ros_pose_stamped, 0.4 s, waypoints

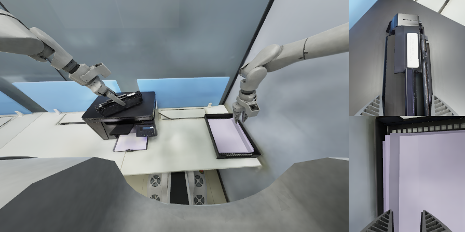R 306 -409 182, 1 -30 -95, -1 95 -30, 34. L 365 355 299, 26 -35 -90, -80 -60 1, 60. Base. Head 0 47. Camera -114 25 678, 68 0 -73, 0 -100 0
right_pose: {position: {x: 0.3058, y: -0.4086, z: 0.1817}, orientation: {x: -0.007, y: 0.988, z: -0.154, w: 0.002}}
right_gripper: {position: 0.0344}
left_pose: {position: {x: 0.3653, y: 0.3552, z: 0.2990}, orientation: {x: 0.871, y: -0.437, z: 0.198, w: 0.103}}
left_gripper: {position: 0.0596}
base: {forward: 0.0000, left: 0.0000, turn_left: 0.000}
head: {pan: 0.002, tilt: 0.823}

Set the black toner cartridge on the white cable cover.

right_pose: {position: {x: 0.3058, y: -0.4088, z: 0.1817}, orientation: {x: -0.006, y: 0.988, z: -0.154, w: 0.002}}
right_gripper: {position: 0.0363}
left_pose: {position: {x: 0.3824, y: 0.3022, z: 0.3362}, orientation: {x: 0.875, y: -0.425, z: 0.209, w: 0.104}}
left_gripper: {position: 0.0181}
base: {forward: 0.0000, left: -0.0001, turn_left: 0.000}
head: {pan: 0.001, tilt: 0.821}
